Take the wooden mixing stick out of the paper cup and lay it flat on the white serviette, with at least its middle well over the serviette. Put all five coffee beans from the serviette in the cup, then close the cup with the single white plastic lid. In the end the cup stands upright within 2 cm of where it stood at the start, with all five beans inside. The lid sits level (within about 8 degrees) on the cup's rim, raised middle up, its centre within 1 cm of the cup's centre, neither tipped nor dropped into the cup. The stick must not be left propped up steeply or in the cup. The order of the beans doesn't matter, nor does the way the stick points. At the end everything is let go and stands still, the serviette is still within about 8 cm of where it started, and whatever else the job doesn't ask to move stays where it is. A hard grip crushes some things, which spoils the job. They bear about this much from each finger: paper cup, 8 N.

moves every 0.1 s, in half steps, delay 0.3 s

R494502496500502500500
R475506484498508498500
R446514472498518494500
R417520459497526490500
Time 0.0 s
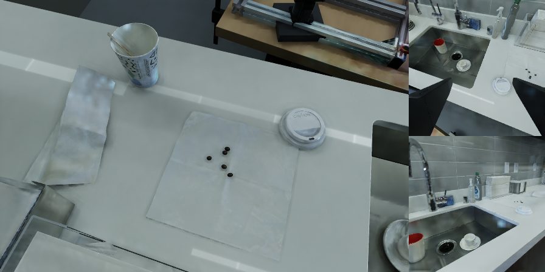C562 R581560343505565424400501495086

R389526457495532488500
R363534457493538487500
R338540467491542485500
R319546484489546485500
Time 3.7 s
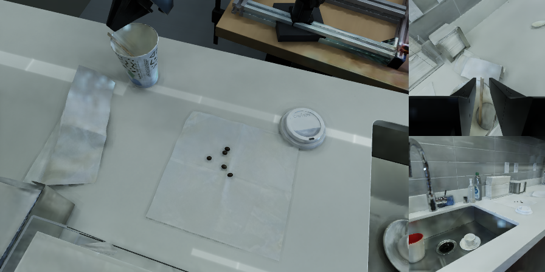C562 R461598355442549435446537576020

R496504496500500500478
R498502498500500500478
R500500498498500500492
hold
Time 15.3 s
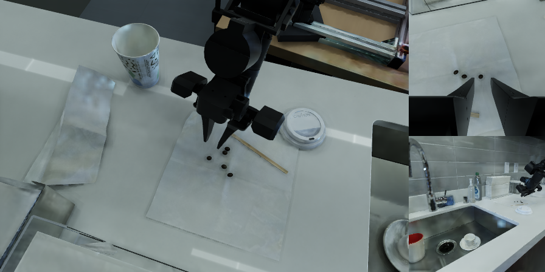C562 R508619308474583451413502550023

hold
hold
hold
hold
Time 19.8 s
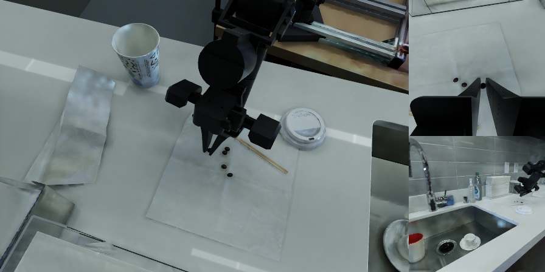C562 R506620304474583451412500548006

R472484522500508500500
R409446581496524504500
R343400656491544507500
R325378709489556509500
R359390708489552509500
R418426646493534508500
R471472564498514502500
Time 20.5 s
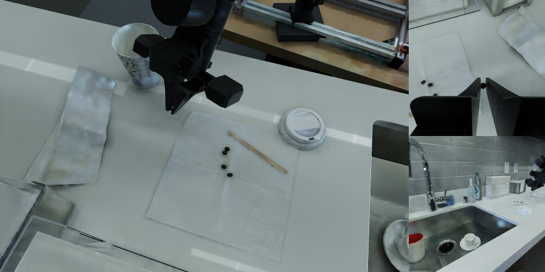C562 R485607325461580455424500565006

R497496510
hold
hold
hold
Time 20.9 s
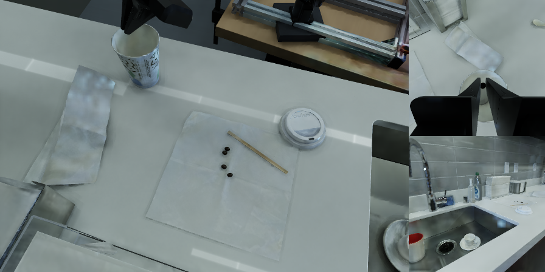C562 R469594350449577461439499579006

hold
R498510500502500498500
R496524502504500494500
R498520500
R496518500502500496500
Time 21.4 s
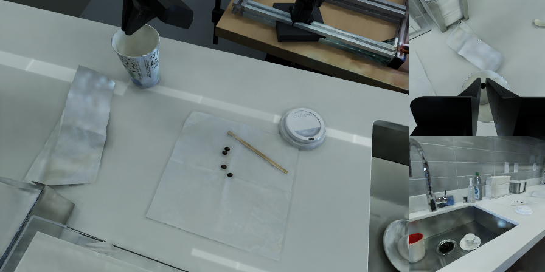C562 R470594349450577461439500579006

R494522502502500496500
R496518502
R496522502504500496500
R496526502504500494500
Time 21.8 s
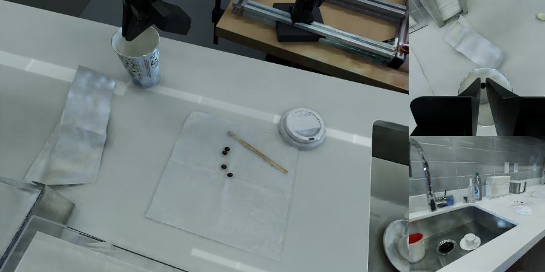C562 R469598349452580463439500579006

R498518500
R496520500502500496500
R496524500504500494500
R496520500
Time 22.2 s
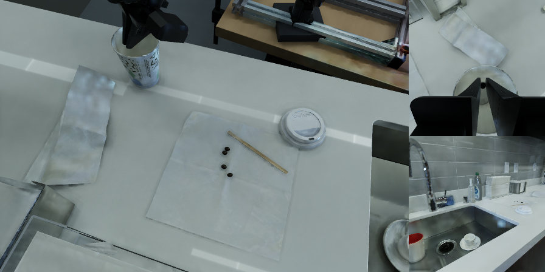C562 R468603350455582465439500579006

R496518500502500496500
R494522502504500496500
R496520502
R498508500502500498514
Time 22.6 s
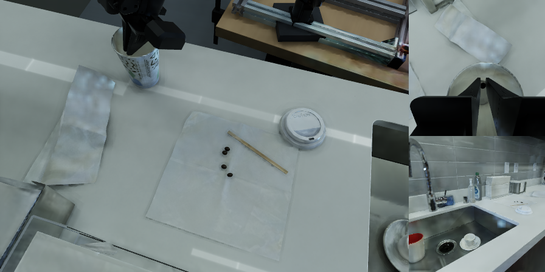C562 R468607350457584467439500579006

R500500500500500500512
R500498500498500500506
hold
hold
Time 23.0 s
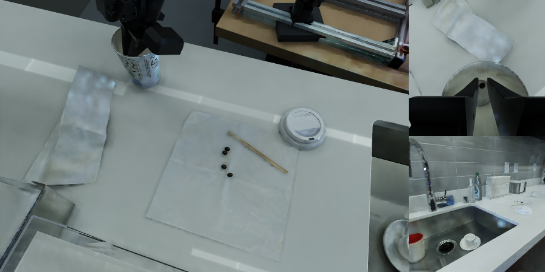C562 R467610350459585468438500579017

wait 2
R504488498498500502500
R508476497498500506500
R504480498
R504480498496500504507
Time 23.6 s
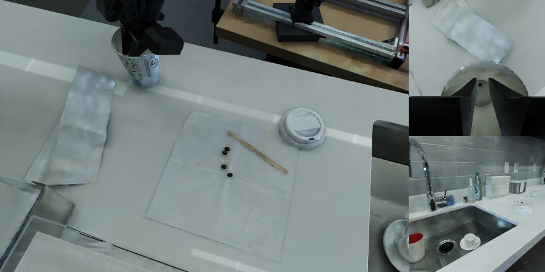C562 R467610350459585468438500579017

R506476498496502504507
R506482498
R504480496498500504500
R506476496496500506500
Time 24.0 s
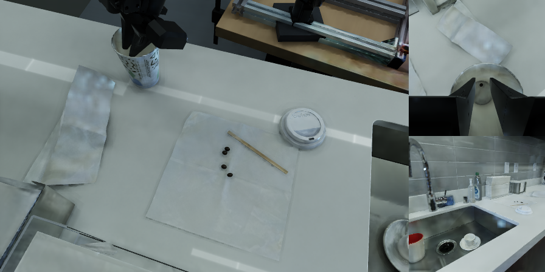C562 R468605349456583466438500579022

R504482498496500506500
R504480498496500506500
R506476498
R506482498498500504500
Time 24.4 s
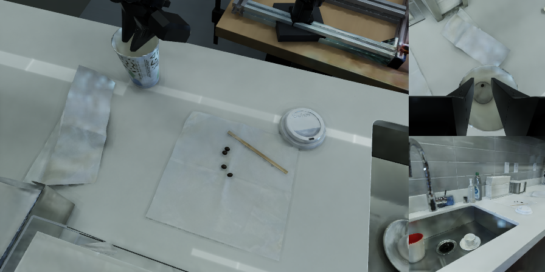C562 R469601349454581464438500579024

R506480496496500504500
R506480496496500504500
R506478498
R502490500
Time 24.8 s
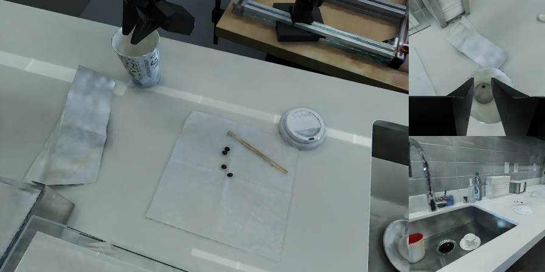C562 R470597348451579462438500579024

hold
hold
hold
R517514467502488500500
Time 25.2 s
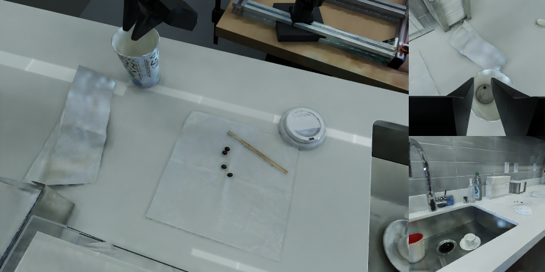C562 R471594348450577461438500579024

R569554391506456498500
R637596312508420497500
R691622286510400495500
R701612319506406496500
R649576387504436498500
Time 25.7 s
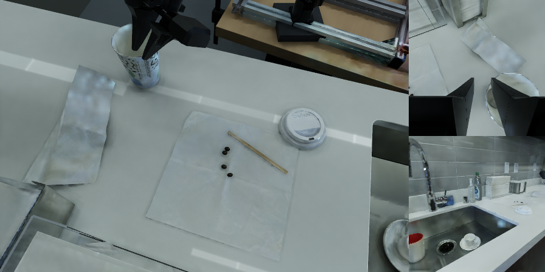C562 R480600334458578454425499566024

R566532457502474500500
R509504493
R496498502
hold
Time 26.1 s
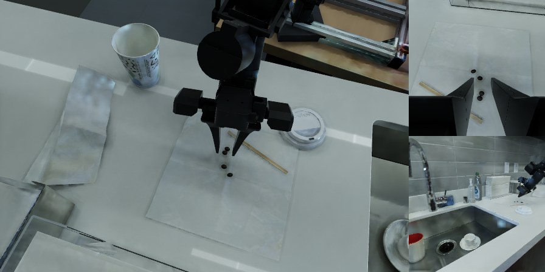C562 R514620303490581443401500516024

hold
hold
R500510494
R499520488
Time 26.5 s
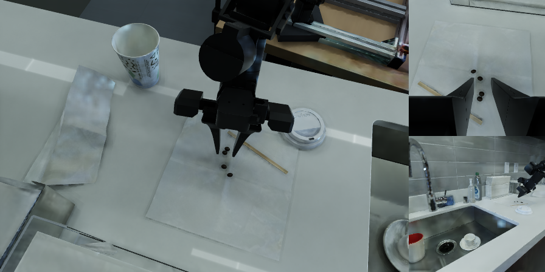C562 R513620303489581443401499516024

R499522488
R499524488
R499522488
R499520488
R496520494
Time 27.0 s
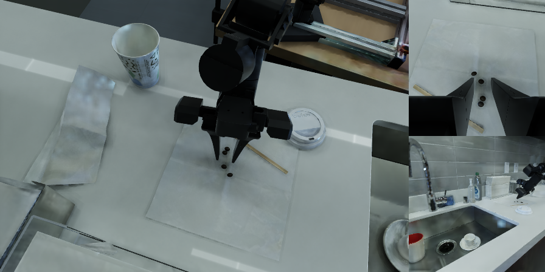C562 R513623301489581443401499516024

R498518498
R498514500
R500512502
R498510500
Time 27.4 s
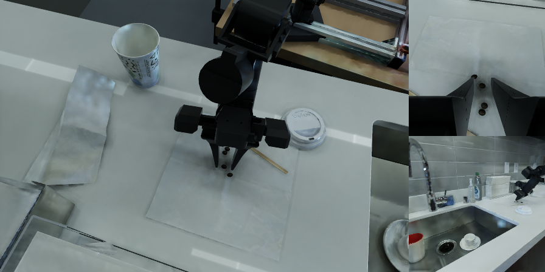C562 R513627299489581443401499516024

R498508500500500498495
R500504502500500498495
R500502500500500500495
R500504500500500500495
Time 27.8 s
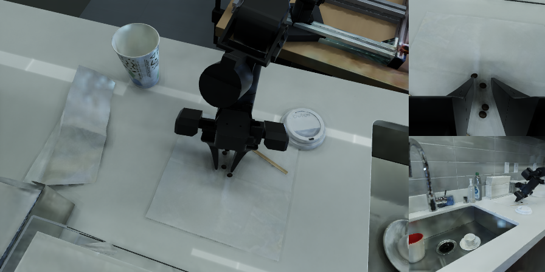C562 R513628299489581443401499516022

R498504502500500500495
R500504502500500500495
R500502502500500500495
R500502502502500500495
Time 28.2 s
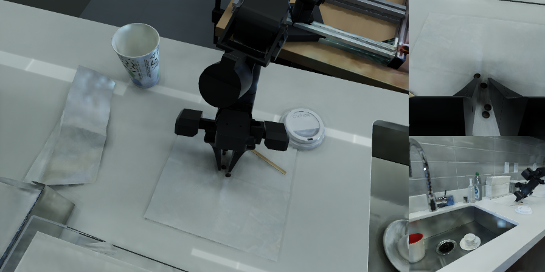C562 R513628299490581442401499516012

R500502500500500500495
R500500500500500500495
R500502500500500500495
R500492500500500500509
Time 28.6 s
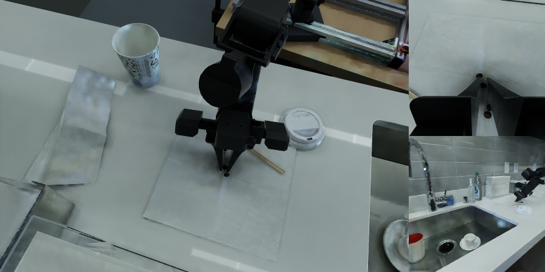C562 R514628299490581442401499516007

R500482500
R500472500
R500464500
R500464500
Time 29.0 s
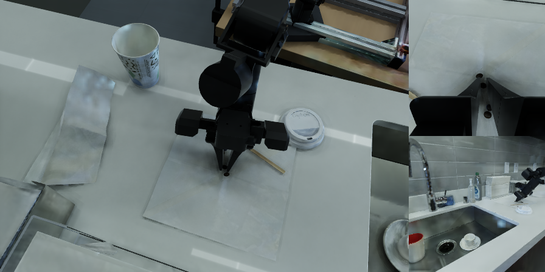C562 R514628299490581442401499516007

R500472500
R500486498
R498494498
R500496498
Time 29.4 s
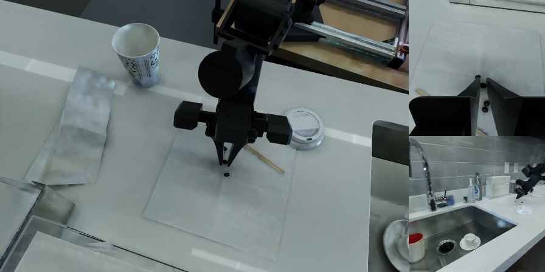C562 R513623300490581443401499516007

R502494498
R502494498
R500494500
R500494500
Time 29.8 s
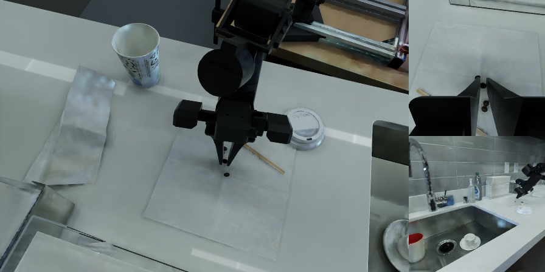C562 R513622300490582443401499516007

hold
hold
hold
hold
R468484522500512500500
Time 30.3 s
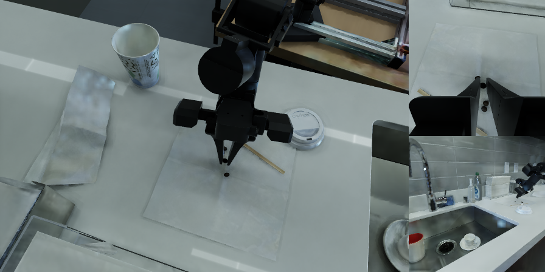C562 R513621300490581442401499516007

R393446582500544500500
R317400662496580502500
R294374723492600503500
R334386728492594503500
R405424663496564502500
R466468570498528500500
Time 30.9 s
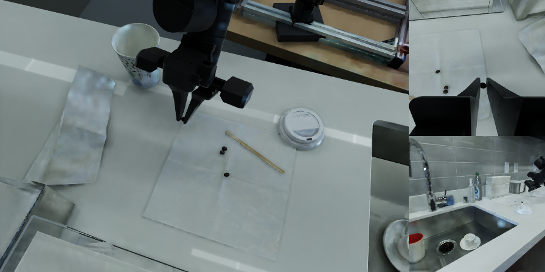C562 R494612315475581447409499542007

R497496512
hold
hold
hold
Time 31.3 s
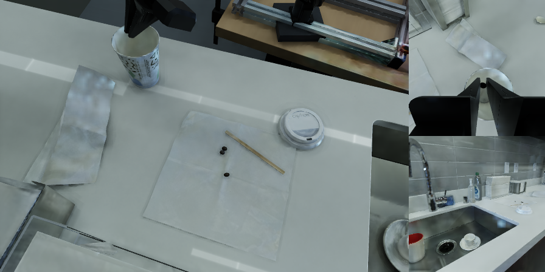C562 R471595348451578462439500579007

hold
R496510502
R494522502502500496500
R492522501504500496500
R492522503504500494500
R492526503504500494500
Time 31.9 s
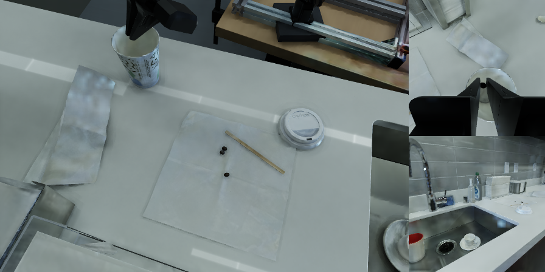C562 R471596348451579462439500579007

R494526504
R494526502504500496500
R492528503504500494500
R492522503
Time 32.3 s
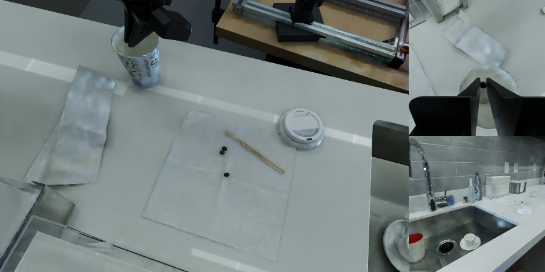C562 R470601349454581464439500579007

R492524503502500496500
R492528503504500494500
R494524504504500494500
R496514502502500498514
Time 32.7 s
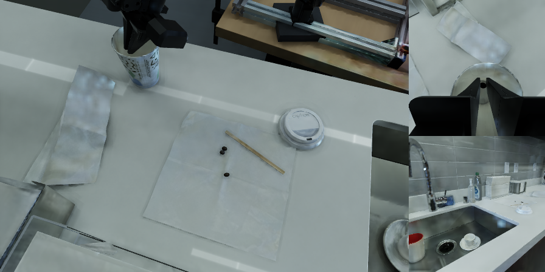C562 R468606349456583466439500579007

R498504500500500500511
hold
hold
hold
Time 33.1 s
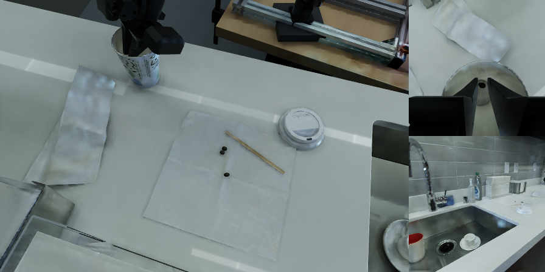C562 R467610350458585468439500579018

hold
hold
hold
R502488500498500502500
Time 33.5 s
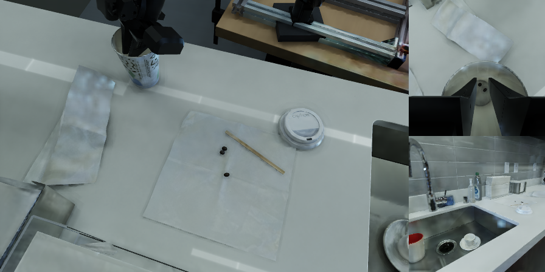C562 R467610350458585468439500579017

R504476500496500504500
R504480500
R504480500498500504507
R506474500498500506507
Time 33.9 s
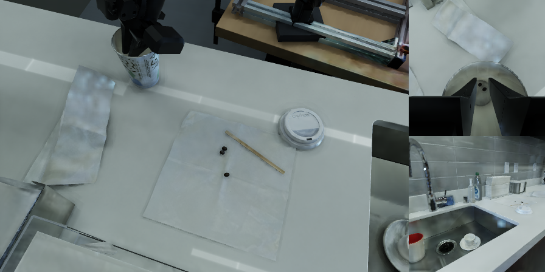C562 R467609350458585467439500579017

R504480500
R504478500496500506500
R506476500496500506500
R504482500
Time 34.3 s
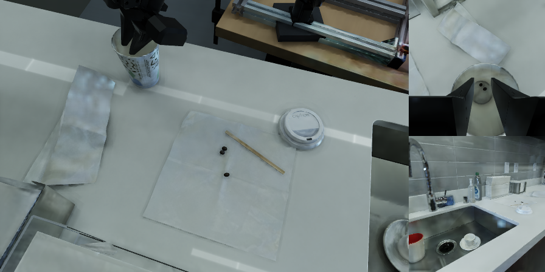C562 R468604350456583465438500579024

R504478500498500504500
R504474500496500506500
R504480498
R506480500498500504500
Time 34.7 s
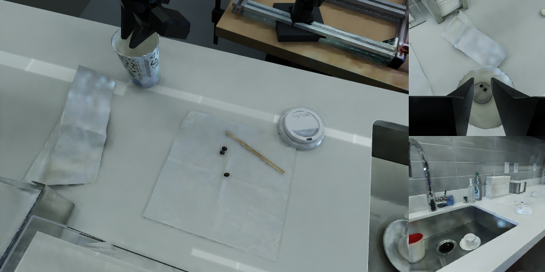C562 R469600349453580463438500579024

R506476500498500504500
R504478500
R502490500
hold
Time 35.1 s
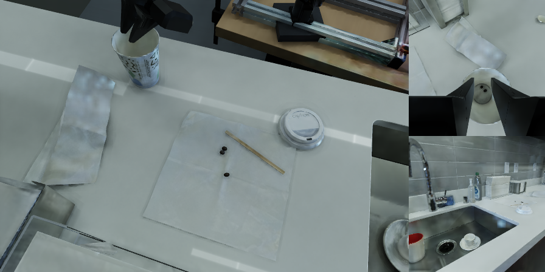C562 R470596349451578462438500579024

hold
hold
hold
R514510473500494500500
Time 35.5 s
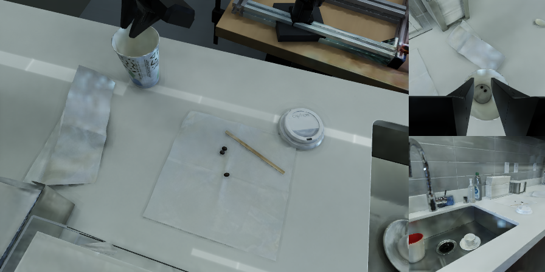C562 R470594349450578461438500578024

R552538406500478498500
R610572330502458496500
R663600290504446496500
R696608299504442496500
R689594340504450496500
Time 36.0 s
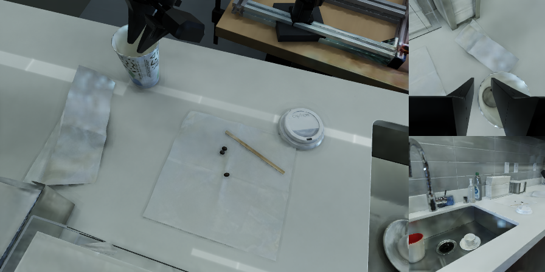C562 R477598338454578457431499572024

R632562406504468498500
R555524464502486500500
R506504496
R494500502
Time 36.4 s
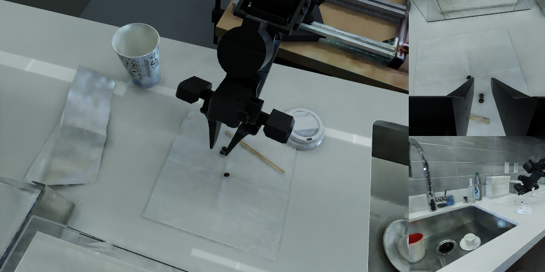C562 R513618301475580446410500543024

hold
hold
hold
hold
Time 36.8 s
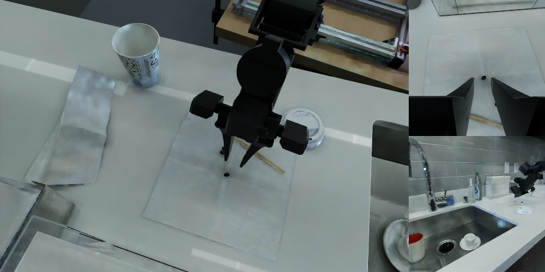C562 R517620299476580445408500540024

R496508494
R491520489
R491520489
R491520489
R489518489
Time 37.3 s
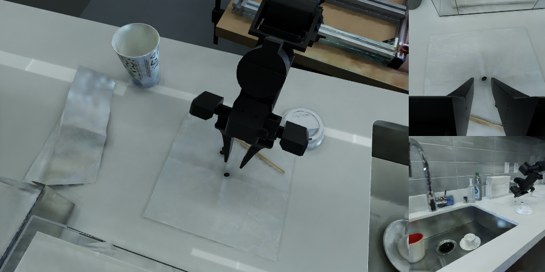C562 R516621298476580445408500540024

R489520489
R494522494
R498520498
R502514500
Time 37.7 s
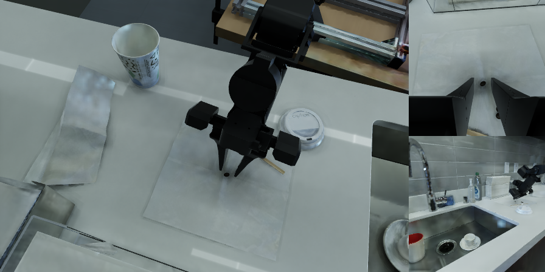C562 R514625296476580446408500540024

R502508500
R500508500
R500508500500500500495
R500504500500500500495
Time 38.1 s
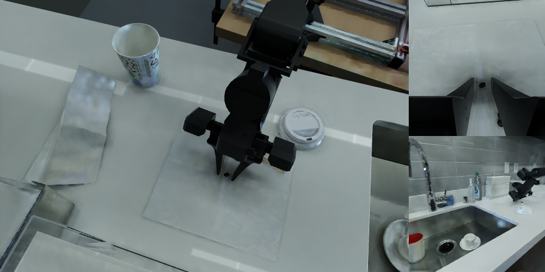C562 R514628296476580446408500540024

R500504500500500500495
R500504500500500500495
R500504500502500500495
R500504500502500500495
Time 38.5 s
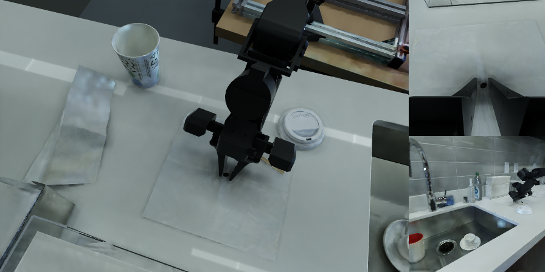C562 R514628296476580445408500540016

R500502500500500498495
R502502500500500500495
R500502502500502500495
R500502500500500500495
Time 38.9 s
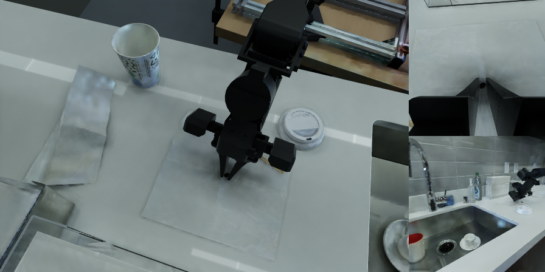C562 R514628295476580445408500540008

R500502500500500500495
R500492500500500500509
R500480502
R500472502
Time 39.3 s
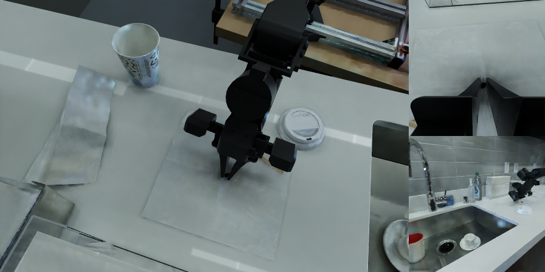C562 R514628295476580445408500540006

R498464500
R498462498
R500470498
R500484498
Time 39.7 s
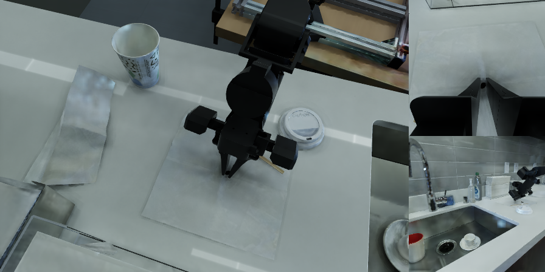C562 R514626296476581446408500540006

R498494500
R498496500
R500494498
R500492498
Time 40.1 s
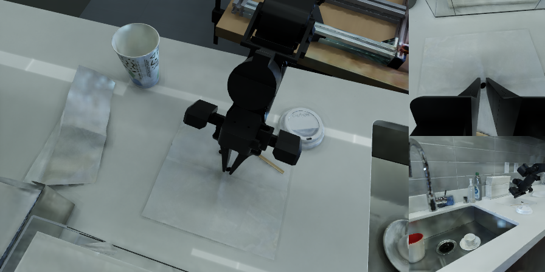C562 R514622296476580446408500540007

R500490498
hold
hold
hold
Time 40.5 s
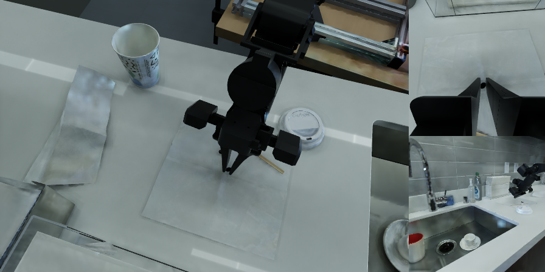C562 R514622296476580445408500540007

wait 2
R475488518500506500500
R412456569500522500500
R347418636498542502500
R314396692496556502500
R333394716496558502500
